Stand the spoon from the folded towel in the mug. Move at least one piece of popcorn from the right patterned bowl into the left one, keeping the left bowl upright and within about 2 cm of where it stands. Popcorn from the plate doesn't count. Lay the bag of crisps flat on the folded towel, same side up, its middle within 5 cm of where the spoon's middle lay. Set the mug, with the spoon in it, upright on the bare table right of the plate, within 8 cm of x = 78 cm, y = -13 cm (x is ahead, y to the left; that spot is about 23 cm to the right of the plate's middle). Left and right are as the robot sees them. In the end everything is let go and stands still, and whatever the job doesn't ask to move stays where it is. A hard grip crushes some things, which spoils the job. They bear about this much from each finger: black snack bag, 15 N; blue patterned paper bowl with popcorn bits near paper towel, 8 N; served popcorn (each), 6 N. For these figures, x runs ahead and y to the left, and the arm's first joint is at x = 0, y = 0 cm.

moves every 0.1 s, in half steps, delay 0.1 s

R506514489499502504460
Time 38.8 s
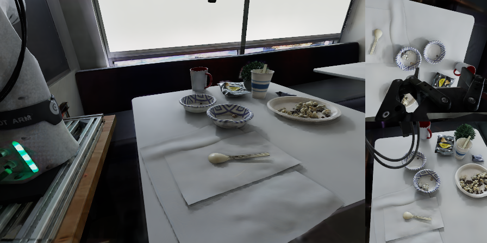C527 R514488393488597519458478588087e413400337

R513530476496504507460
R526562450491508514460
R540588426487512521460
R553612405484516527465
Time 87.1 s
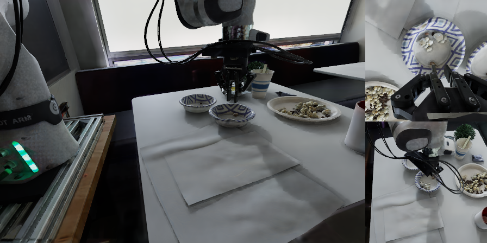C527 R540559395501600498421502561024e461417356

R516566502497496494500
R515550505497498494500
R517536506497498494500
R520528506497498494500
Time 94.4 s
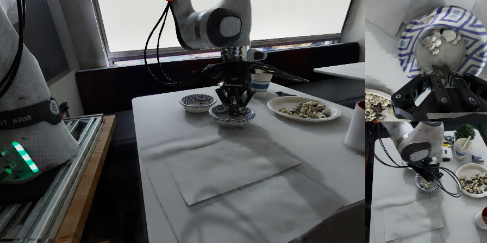C527 R543572395506600496420507559022e467424360

R496498499
R496498499
R496498499
R496498499
R496498499
R496498499
R496498499
R496498499499500501493
R496498499499500501493
R496498499499500501495
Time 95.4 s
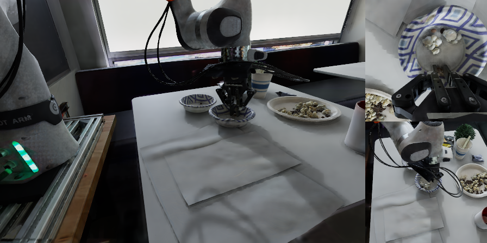C527 R543572395506600496420507559017e468424360

hold
hold
hold
hold
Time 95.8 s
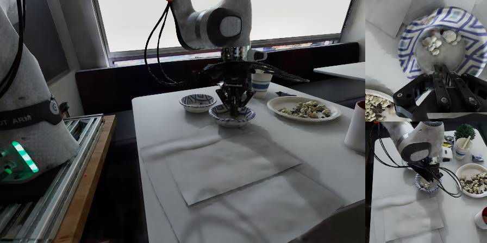C527 R543572394505600496420507559015e467424360

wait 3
R500480500
R499464499
R491454503
R484450504
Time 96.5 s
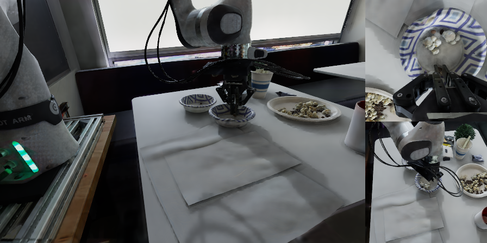C527 R543569394505600495420507559015e466423360

R482464504
R480480502
R483494500
R484502498
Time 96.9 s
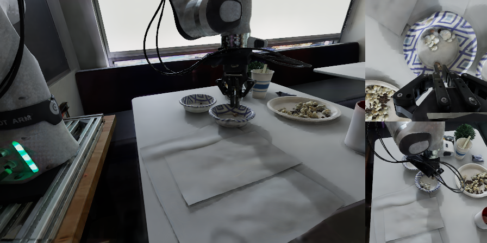C527 R542564395506600495420508559015e463419359

R487504498
R490504498
R493502501
R496500501
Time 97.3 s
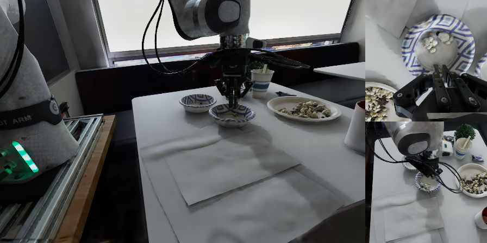C527 R541564395505600494420508559015e463419359

hold
hold
hold
R504500501
